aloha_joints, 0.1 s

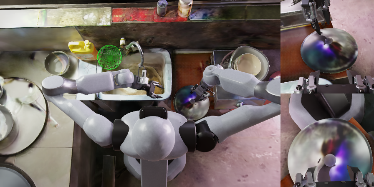R joints -113 -32 49 122 8 7 -51, 249 -255 76, -19 16 -97, 64 77 0, 60. L joints -18 -36 76 -123 -49 24 25, 262 -50 136, -13 -70 -71, -98 18 0, 54. Camera -28 -6 1487, 21 7 -98, 1 -100 -6
[-0.309, -0.633, 1.329, -2.153, -0.852, 0.420, 0.444, 0.60, -1.981, -0.559, 0.851, 2.129, 0.148, 0.124, -0.897, 0.66]

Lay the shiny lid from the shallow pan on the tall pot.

[-0.311, -0.635, 1.330, -2.153, -0.855, 0.419, 0.444, 0.61, -2.009, -0.566, 0.851, 2.126, 0.132, 0.112, -0.871, 0.67]
